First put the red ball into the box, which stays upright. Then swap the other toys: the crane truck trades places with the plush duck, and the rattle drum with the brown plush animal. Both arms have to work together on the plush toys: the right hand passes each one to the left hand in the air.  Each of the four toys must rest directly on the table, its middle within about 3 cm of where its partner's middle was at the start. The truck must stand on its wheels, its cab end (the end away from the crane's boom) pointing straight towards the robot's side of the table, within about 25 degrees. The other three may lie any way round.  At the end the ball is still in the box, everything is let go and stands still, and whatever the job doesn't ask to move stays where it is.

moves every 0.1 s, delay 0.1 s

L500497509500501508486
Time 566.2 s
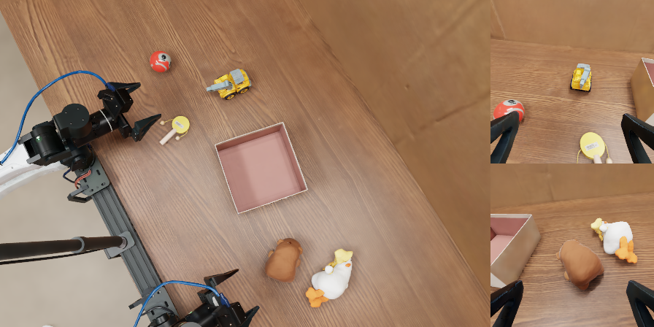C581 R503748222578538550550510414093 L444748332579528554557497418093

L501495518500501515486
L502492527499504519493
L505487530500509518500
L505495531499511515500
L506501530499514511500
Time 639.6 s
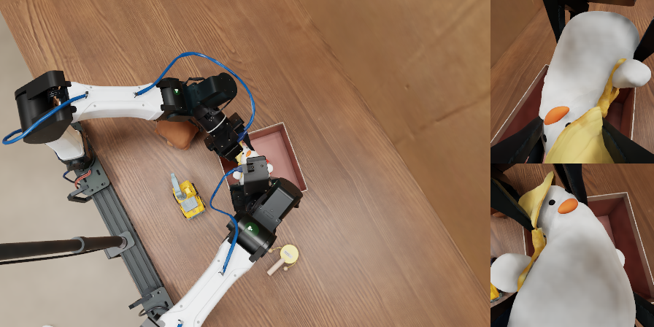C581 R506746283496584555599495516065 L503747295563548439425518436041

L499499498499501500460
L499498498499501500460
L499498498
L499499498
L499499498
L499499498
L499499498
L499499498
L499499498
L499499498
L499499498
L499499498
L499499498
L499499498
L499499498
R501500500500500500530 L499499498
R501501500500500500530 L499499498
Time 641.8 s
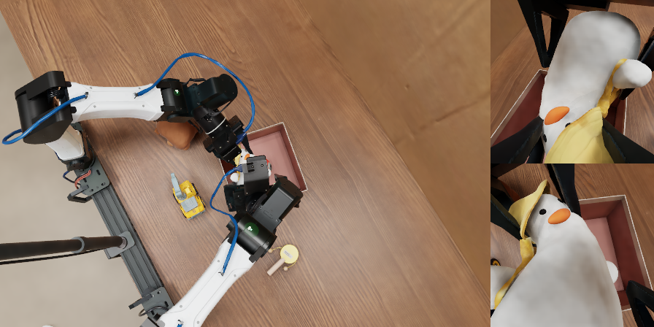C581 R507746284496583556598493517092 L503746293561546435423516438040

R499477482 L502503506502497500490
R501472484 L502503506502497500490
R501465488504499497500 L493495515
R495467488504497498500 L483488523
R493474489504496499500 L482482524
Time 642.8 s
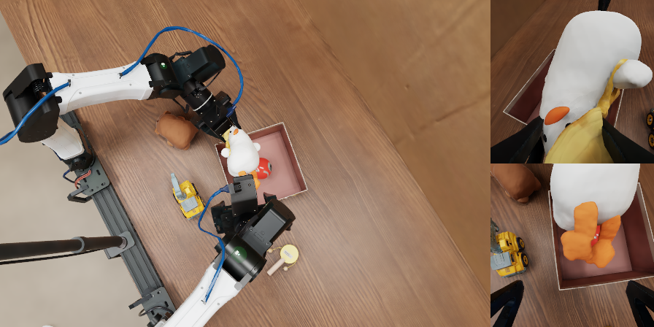C581 R500740271493585552598495521092 L496743307563551441427510432040

R457522494502487504500 L494492535499497495490
R468513497502491503500 L497495523499499496490
R469513497503491503500 L497504523498499498490
R466515497503490504500 L497512527497499499490
R458522493501488505500 L496517535496497500490
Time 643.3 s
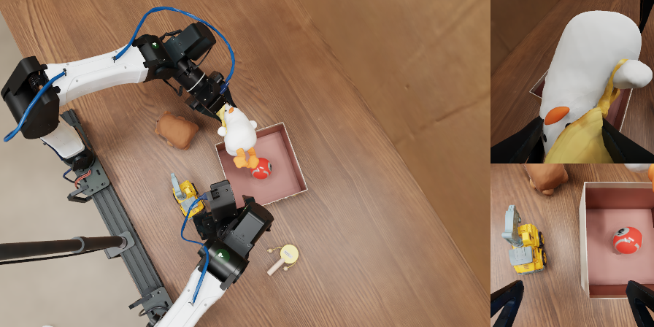C581 R487748269485584551594497533092 L493741320568549445433511427040

R468514496502491504500 L497512525497499499490
R474510497502493504500 L497511523497499498490
R477508498502493503500 L498511527497498498490
R474511496502493504500 L496516535497496499490
R479508497502494504500 L497513525497498499490
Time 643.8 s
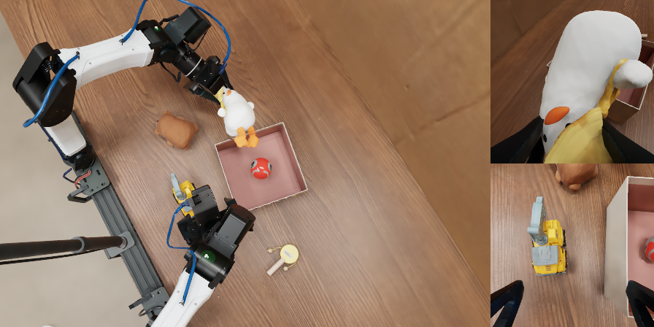C581 R477755267479584550591498542092 L491748333570550449438507422040

R482506497501495504500 L497513523497498499490
R483505499502495503500 L498515525497498499490
R481506498502495503500 L496520532496497499490
R484504498501495503500 L497516523497498499490
R486503499501496503500 L497519520497499498490
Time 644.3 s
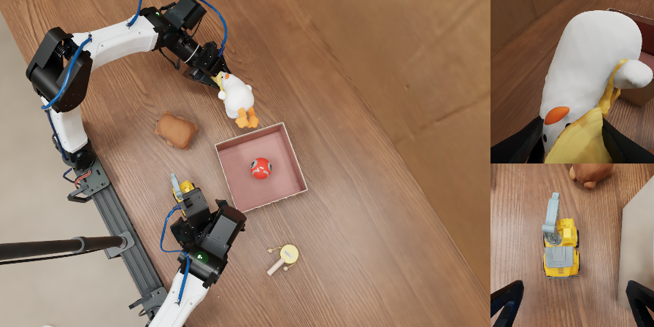C581 R473758266476584549589499546092 L490755345572551453444504417040

R488502500501497503500 L498522521497498498490
R487503499501497503500 L497529525497497499490
R489502499501497503500 L497533522497498499490
R491501499501498503500 L499531516498499498490
R492500499502498503500 L500527511
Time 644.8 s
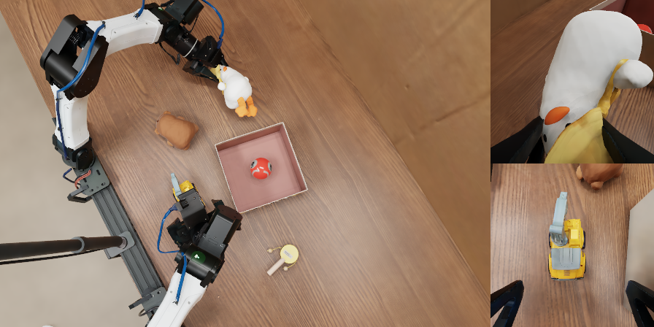C581 R471759265475584548588499548092 L488768355574551456449500414040

R492500499502498503500 L499521507
R492500500501498503500 L499518504
R493499500501498503500 L500515503499501497490
R494499500501498503500 L500513501498501497490
R496500500 L499513500498501498490
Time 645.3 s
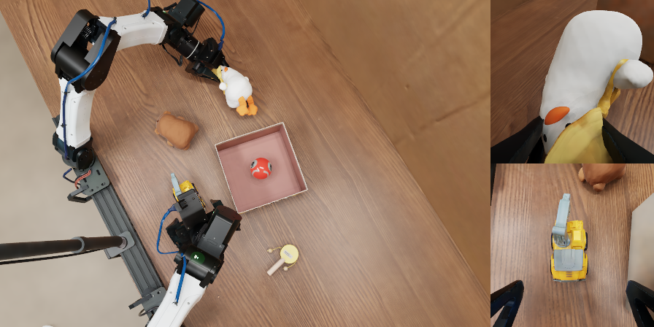C581 R470759265473583548587500549092 L488776358574551457449501414040

R497500499 L498513499497501498490
L497513498497501498490
L497513498497501498490
L497513497497501498490
L496511496497501499490
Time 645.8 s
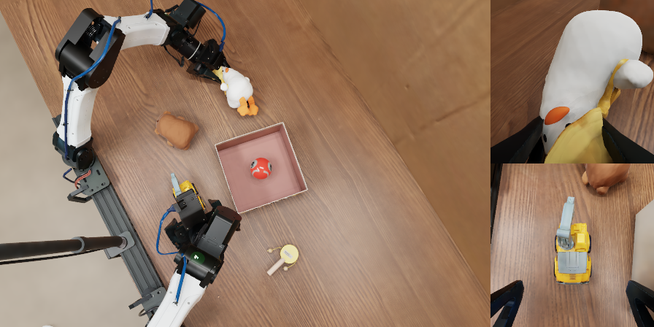C581 R469759265471582549587501549092 L489779359575551457450501414040

L496508496496501499490
L495507495496501499490
L495507495497501499490
L496506495497501499490
L496507495497501499490
L496506495497501499490
L496505496
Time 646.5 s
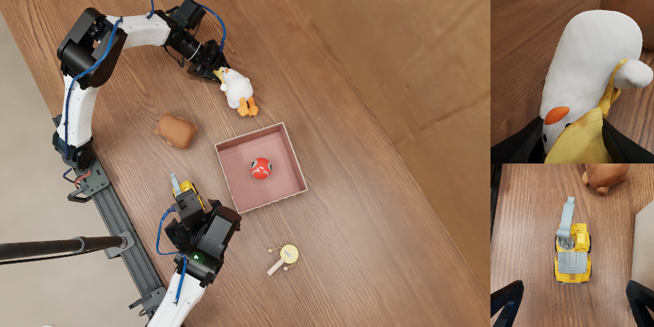C581 R469759265471582549587501550092 L489780359575551457450501414040

L498502497
hold
hold
hold
hold
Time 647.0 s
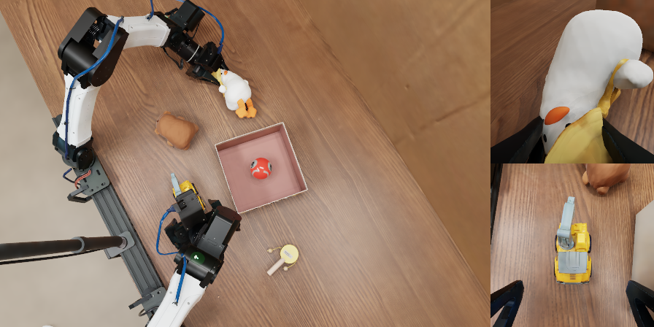C581 R469759265471582549587501550092 L488781357575549455449500414040

R496514506500501499488 L500500500500500500540
R492527511500501499488 L500500500500500500540
R492528510498501500493 L500500500500500500540
R495530506495503502500 L500500501500500500515
R498529507496504501500 L500501501500500501509
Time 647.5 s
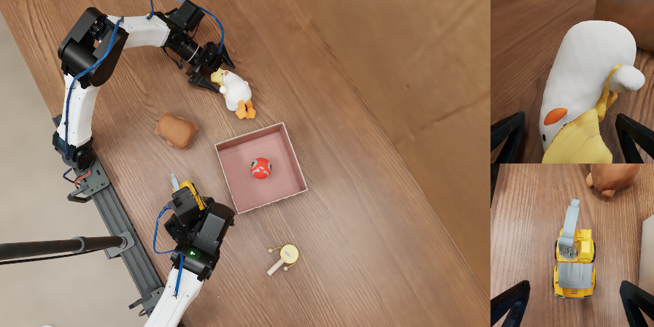C581 R466765268471581551585499552081 L488781357575549455449500414086

R498527507497504501500
R497525504496504501500
R499520503496503500500 L492489506
R500516502496503500500 L484477511
R502512502497503500500 L481465519504499498500
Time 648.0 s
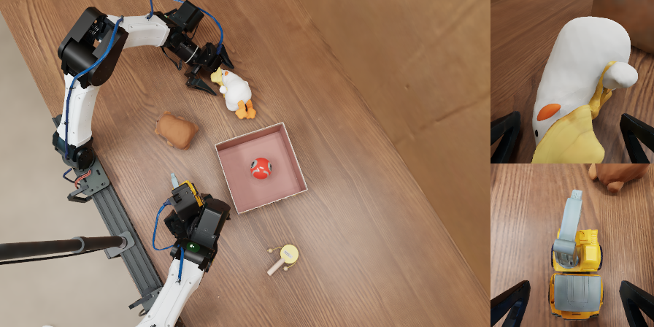C581 R464772270470581550586499551081 L487782356574549454449497414091

R502509501497503500500 L483453525508500494500
R502508501497503500500 L485446522510501493500
R502507501497503500500 L489446519511502492500
R502507501497503500500 L492454515511502493500
R502507501498502500500 L494460509510502493500
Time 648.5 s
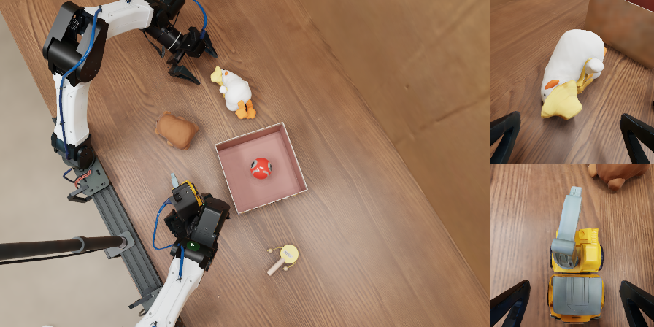C581 R464773271471582550586500551081 L476771361573550453451491413091

R502505501 L495465505509501494500
R501503501 L496466504508501495500
L496469502506500496500
L496473502506500496500
L497474502505500496500
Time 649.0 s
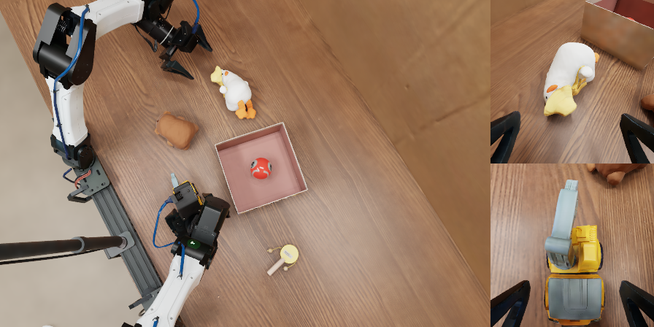C581 R465774271472582549587501549081 L473765362574550454450495414091

L496475500505500497500
L496476500505500497500
L496476500505500497500
L497480500504500498500
L499483500504500498500
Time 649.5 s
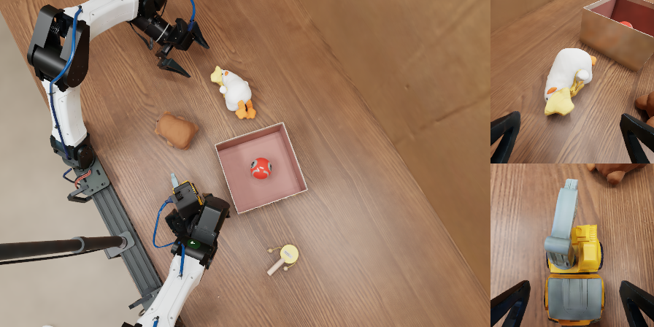C581 R465775271472582549587501549081 L471761362574550455450497413091

L500485500504500498500
L500485500504500498500
L500485500504500498500
L500485500504500498500
L500488500503500498500
L500494500
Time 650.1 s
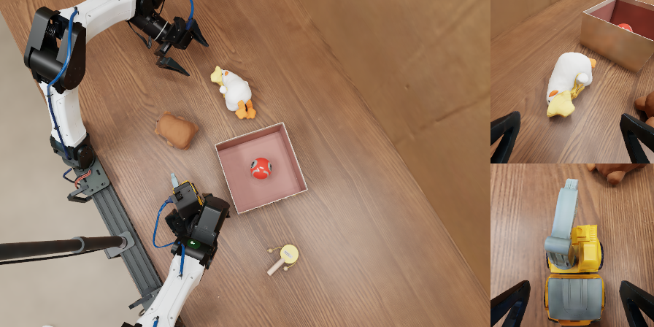C581 R465775271472582549587501549081 L471758362575550457450500413091

hold
hold
hold
R500500500500500500460
R500500500500500500460
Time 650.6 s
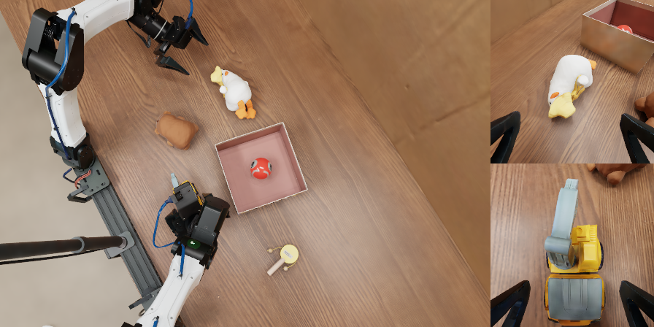C581 R465775271472582549587501549070 L471757362575550457450501413091

R500500500500500500460
R500500499499500500460
R500500499499500500460
R500500499499500500460
R501500499499500500460
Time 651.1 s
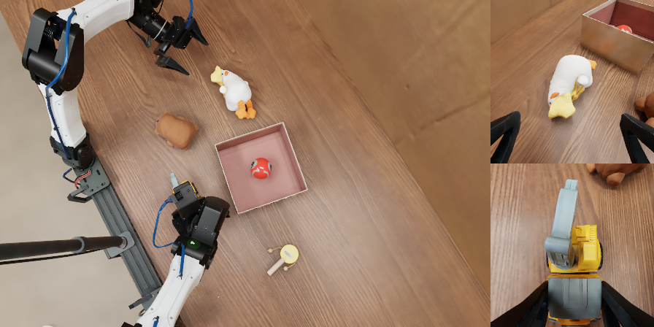C581 R464774271472582549587500549043 L471757362575550457450501413091

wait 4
R502481497500501499490
R504464493500502499490
R513447492503506499490
R524433501509509497490
R537426503512514495490
R541429499510517495490
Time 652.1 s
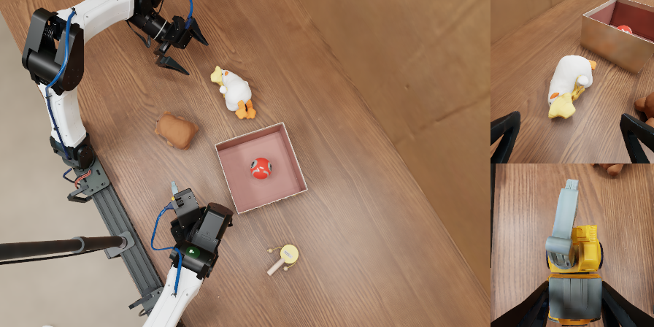C581 R467763264472586543590507543042 L471757362575550457450501413091

R546436493509520496490
R549441491508522496490
R548451489507522496490
R544458490507520496490
R537466491506517496490
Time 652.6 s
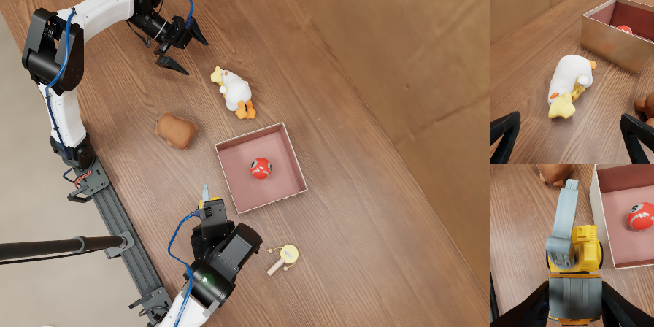C581 R484744258487585551598504518042 L471757362575550457450501413091

R537470489506518496490
R539472488506519496490
R535475489505517496490
R536477488505517496490
R539481487505519496490
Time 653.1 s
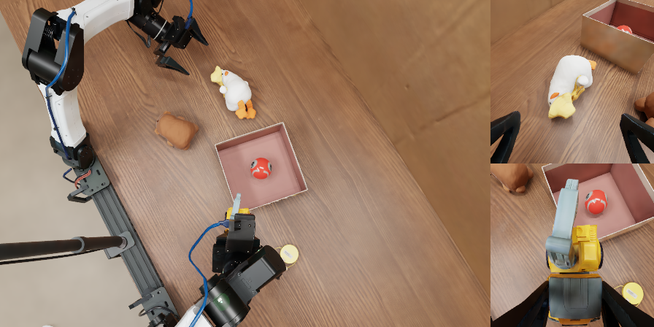C581 R498739252500585553600503495042 L471757362575550457450501413091

R536483488504517497490
R538485489504518497490
R543485488504519496490
R539485489504517496490
R540486488504518495490
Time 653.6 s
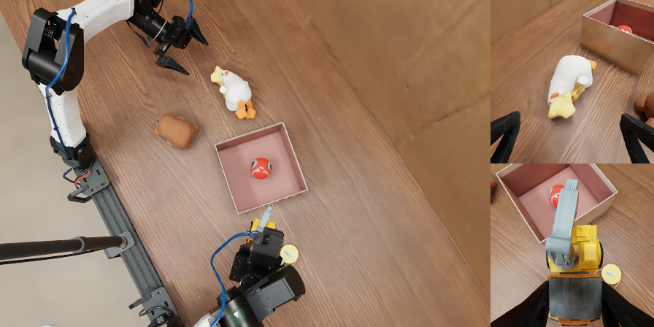C581 R511738245512585552596503473042 L471757362575550457450501413091

R543487486504519495490
R539487487503518495490
R540491486503518496490
R543493485503520495490
R540493486503518495490
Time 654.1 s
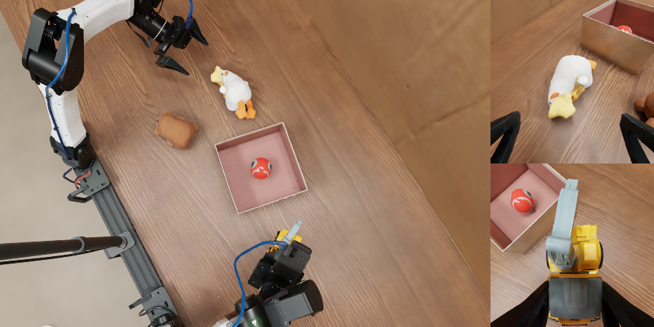C581 R522739240522585548589503455042 L471757362575550457450501413091

R539497485503519496490
R541500484503519496490
R540503484503519496490
R537510483502519497490
R535514483502518497490
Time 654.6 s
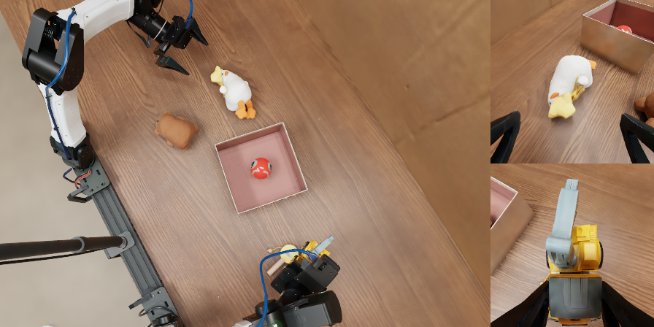C581 R537743234534584543577501437042 L471757362575550457450501413091

R533521482502518499490
R529530481501518500490
R527532482501517500490
R525533482501517500490
R521532483501515500490
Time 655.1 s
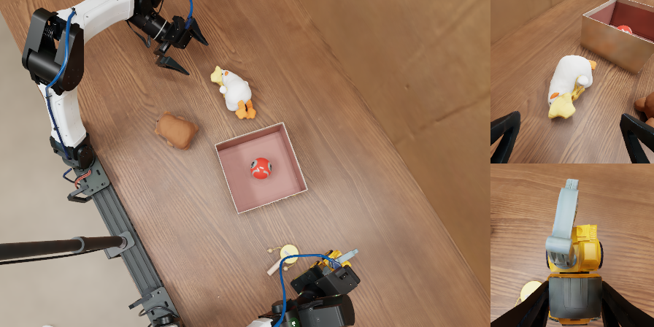C581 R551754229544582535562500422042 L471757362575550457450501413091

R517530485501513500490
R513526488501510500490
R510519490501508499490
R507514492501507499490
R506512493501505498490
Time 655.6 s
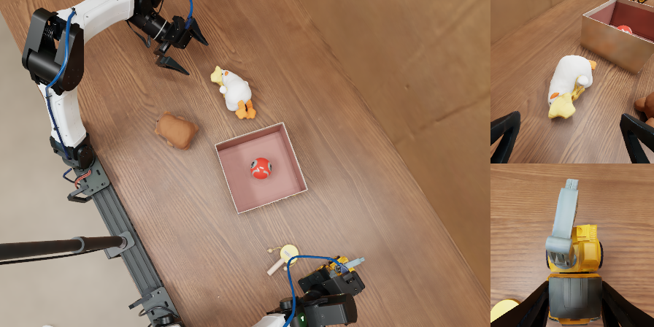C581 R557767226547583530554501416042 L471757362575550457450501413091

R506510494501504498490
R504509494501504499490
R504507495501504499490
R505506495501504498490
R505507495501504498490
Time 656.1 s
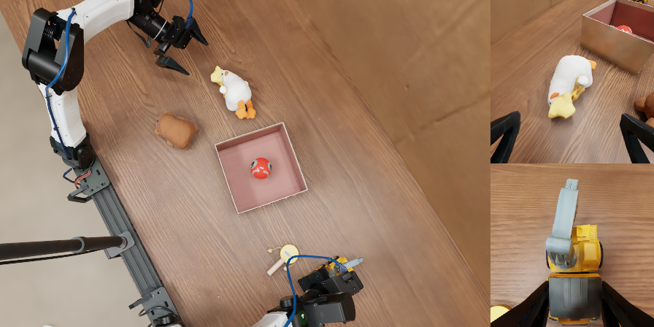C581 R557772226547583530553501415042 L471757362575550457450501413091

R504507495501503498490
R503504495501503498490
R503501495501503498490
R503499495501503498490
R503499495501503499490
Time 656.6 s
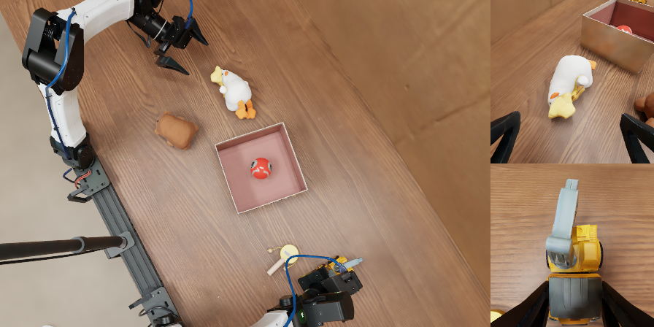C581 R557774226547583530552501415042 L471757362575550457450501413091

R503499495501503499490
R503499495501503499490
R503499496501503499490
R502499498
hold
hold
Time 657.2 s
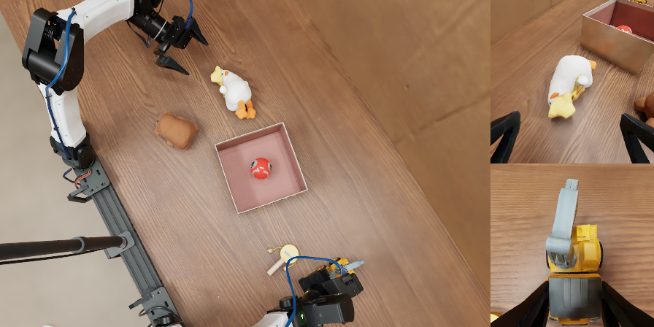C581 R558774225548582529550501414042 L471757362575550457450501413091

hold
R500499499500500499539
R500499500500500499539
R500500500500500500531
hold
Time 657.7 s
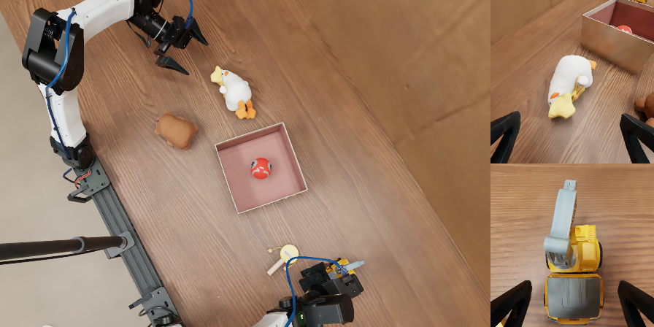C581 R558774224549582529550501413079 L471757362575550457450501413091

hold
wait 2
R492482497
R485465494
R478446491
R477435491501499494500
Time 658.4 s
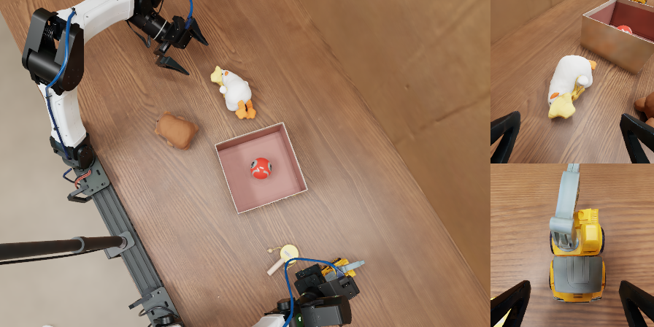C581 R553771223545585528549503413080 L471757362575550457450501413091

R485453495500499494500
R496475499500498495500
R500492501
R500496501
R500496501
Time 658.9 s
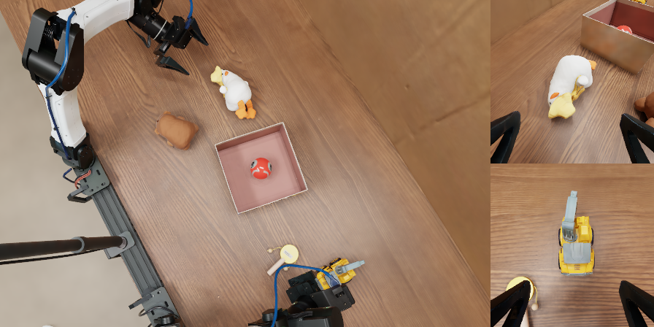C581 R549757221549582528548501412080 L471757362575550457450501413091

R500496501
R501495501
R502495501
R502495501
R502495501
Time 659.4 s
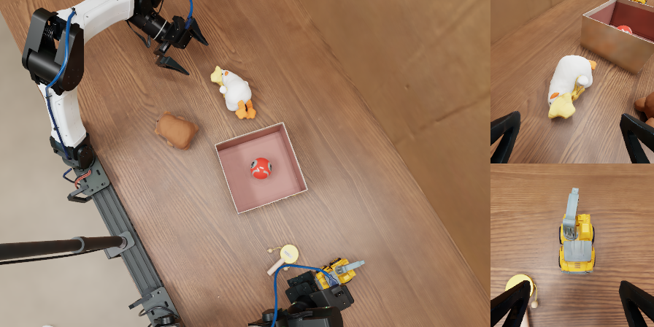C581 R548758220548583528549500413080 L471757362575550457450501413091

R502495501
R502495501
R502495501
R502496501
R501497501
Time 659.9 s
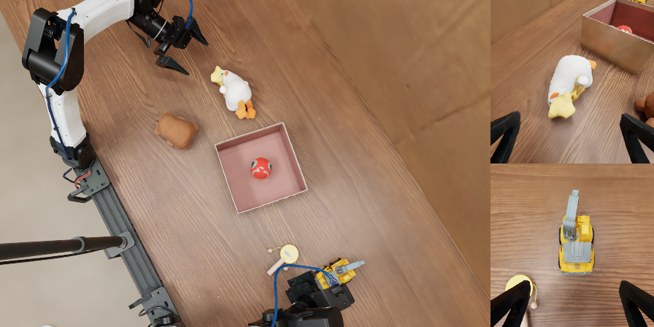C581 R549757221549583528550500413080 L471757362575550457450501413091

R500498501
hold
hold
hold
hold
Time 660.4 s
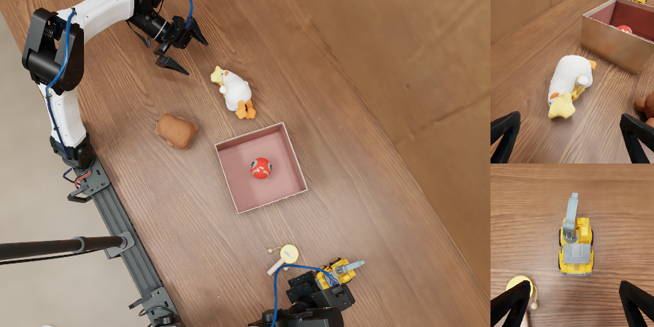C581 R549757221549582528550500413080 L471757362575550457450501413091

hold
hold
hold
hold
hold
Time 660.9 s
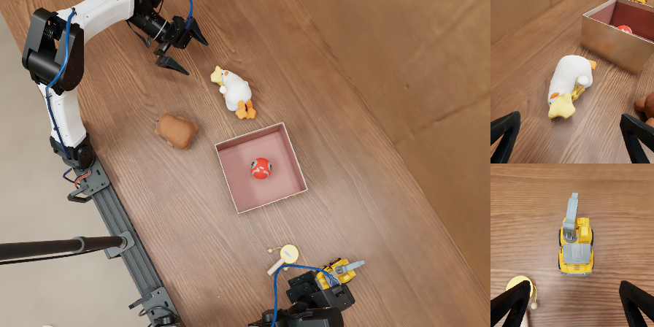C581 R549757221549582528550500413080 L471757362575550457450501413091

hold
hold
hold
hold
hold
